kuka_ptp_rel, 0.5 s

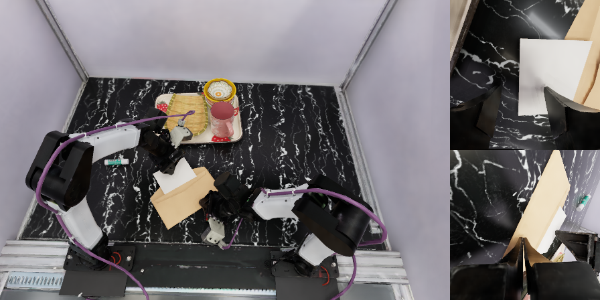R joints 54 92 30 11 -27 -109, 175 14 19, -2 73 -69, 13 68 72, 0. L joints -22 105 64 -33 16 26, 317 146 20, 16 -36 -92, -78 -61 11, 63. Camera -128 -50 870, 52 -1 -86, 3 -100 2

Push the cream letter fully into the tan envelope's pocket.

R: PTP_REL {A1 0.00, A2 -0.02, A3 0.08, A4 -0.08, A5 0.00, A6 0.00}
L: PTP_REL {A1 -4.62, A2 -2.37, A3 -2.34, A4 1.34, A5 -1.41, A6 -4.63}
L: GRIP(64.3)
